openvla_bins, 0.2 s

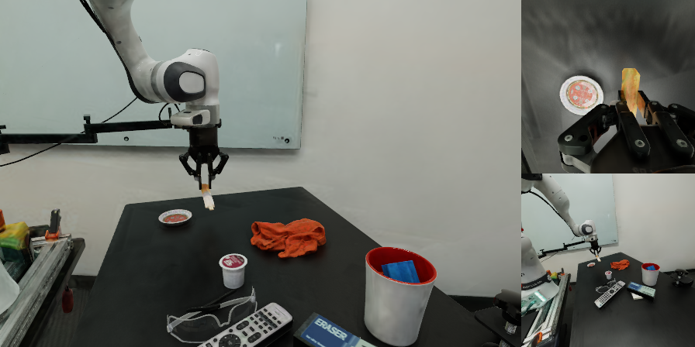R -157 30 807, -3 96 27, 96 -5 27, 23. Camera 346, 0 -96 -28

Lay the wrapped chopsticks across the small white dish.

91 143 136 127 128 128 1
